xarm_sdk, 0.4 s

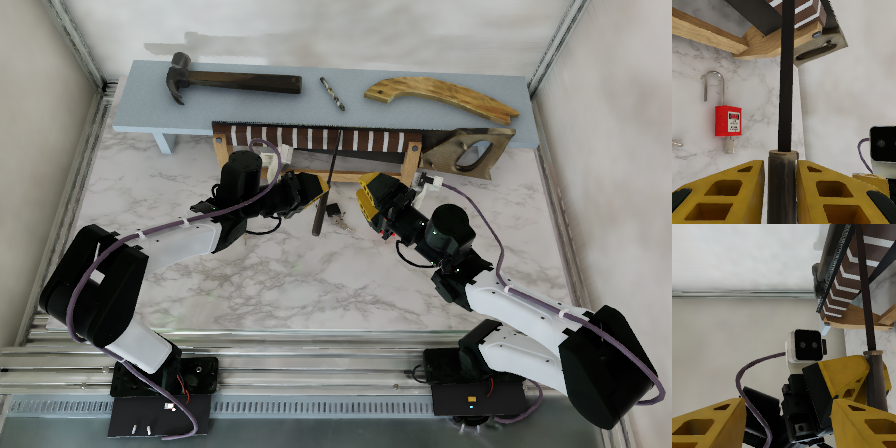R 279 -81 238, 72 69 1, 1 0 -100, 41. L 320 -9 168, 37 -87 -32, -11 -39 92, 13. Camera -178 8 958, 47 -5 -88, -4 -100 3
right.set_servo_cartesian([279.0, -81.0, 238.4, -89.6, -0.3, -46.3])
right.set_gripper_position(375)
left.set_servo_cartesian([319.6, -9.5, 167.8, 109.3, -14.0, 18.0])
left.set_gripper_position(123)

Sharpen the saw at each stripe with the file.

right.set_servo_cartesian([279.0, -81.0, 238.5, -89.5, -0.3, -46.3])
right.set_gripper_position(370)
left.set_servo_cartesian([345.4, -24.1, 218.5, 99.3, -10.7, 24.7])
left.set_gripper_position(0)
